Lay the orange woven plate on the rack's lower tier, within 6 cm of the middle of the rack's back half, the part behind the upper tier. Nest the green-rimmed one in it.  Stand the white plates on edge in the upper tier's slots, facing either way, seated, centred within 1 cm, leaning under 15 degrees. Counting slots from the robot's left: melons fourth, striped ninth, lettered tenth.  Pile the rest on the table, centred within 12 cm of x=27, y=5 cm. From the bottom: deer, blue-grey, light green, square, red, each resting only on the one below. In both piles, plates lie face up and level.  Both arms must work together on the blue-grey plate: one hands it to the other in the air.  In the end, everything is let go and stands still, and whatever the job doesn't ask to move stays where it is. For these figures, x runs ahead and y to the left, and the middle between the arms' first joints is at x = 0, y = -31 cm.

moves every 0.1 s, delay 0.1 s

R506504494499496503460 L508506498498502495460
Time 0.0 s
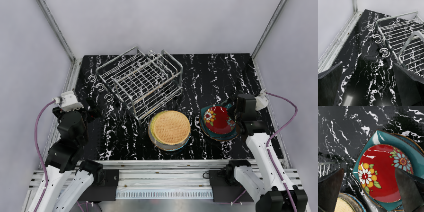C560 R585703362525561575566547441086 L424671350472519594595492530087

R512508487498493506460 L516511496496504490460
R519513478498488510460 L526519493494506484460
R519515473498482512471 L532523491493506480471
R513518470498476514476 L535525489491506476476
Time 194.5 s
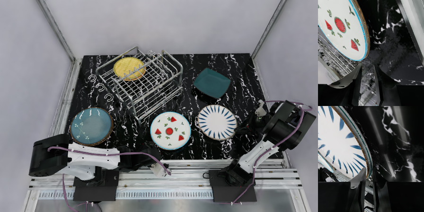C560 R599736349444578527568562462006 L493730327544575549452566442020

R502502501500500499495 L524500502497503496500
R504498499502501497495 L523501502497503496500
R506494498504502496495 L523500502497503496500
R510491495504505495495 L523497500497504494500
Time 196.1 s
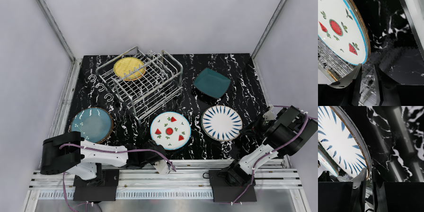C560 R604734347449578537563563455005 L495732330539578549450563440020

R508499497500500496495 L518495496498505493500
R508499497500500496495 L513496497498504495500
R508499497500501496495 L508498498499503497500
R508499497500501496495 L504499498
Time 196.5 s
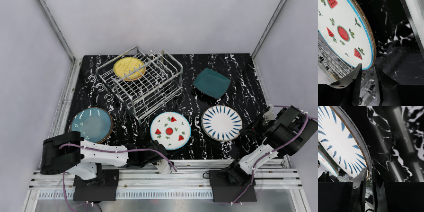C560 R604734347449578537563563455005 L499731329544577547452564441020

R508499497500500496495 L503499499
R508499497500501496495 L502500499
R508499497500501496495 L502500499
R508499497500500496495 L502500499
R508499497500500496495 L502500499
R508499497500500496495
R508499497500501496495
R508499497500501496495
R508499498500500496495
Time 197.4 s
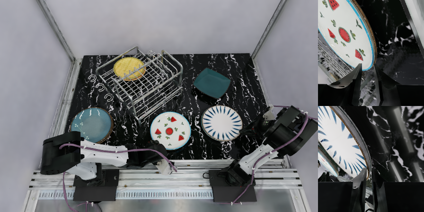C560 R605734347449578537563563454005 L499731329545576547452565441020

R507499498500500496495
R507499498500500496495
R507499498500500496495
R507499498500500496495
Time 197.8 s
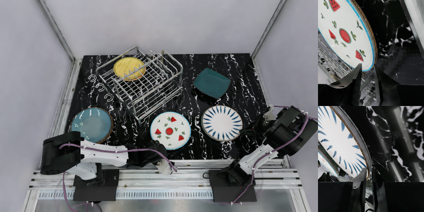C560 R605734347449578537563563454005 L499731329545576546452565441020

R507499498500500496495
R507499498500500496495
R506499498500500496495
R505498499501500497495
R504499500
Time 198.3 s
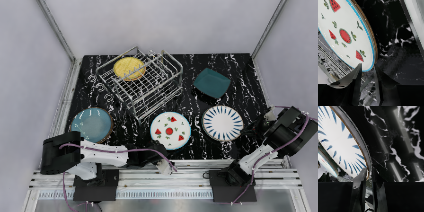C560 R606734346450578538563562454005 L500731329545576546452565441020

R502499501
R502499501
hold
L498495492499499497490
